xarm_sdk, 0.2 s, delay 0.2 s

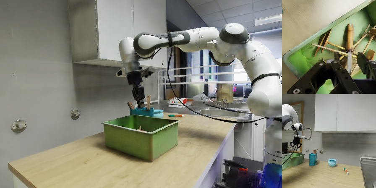R 556 128 183, -23 -3 -97, -78 60 16, 38. Camera 75 786 292, 59 -81 -6, -81 -59 -4
arm.set_servo_cartesian([555.8, 128.0, 182.6, 170.4, -9.2, -125.8])
arm.set_gripper_position(369)

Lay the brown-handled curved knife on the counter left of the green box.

arm.set_servo_cartesian([545.5, 126.8, 181.9, 170.5, -10.0, -127.2])
arm.set_gripper_position(368)
